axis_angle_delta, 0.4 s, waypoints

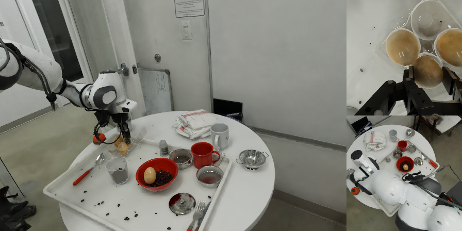R 715 204 59, 0 0 -100, 48 88 0, 40. Camera 154 -534 620, 70 54 -46, 55 -82 -13

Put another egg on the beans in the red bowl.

position: -0.6 -1.3 8.9; rotation: 0.32 0.95 0.06 0.6; gripper: 0.0
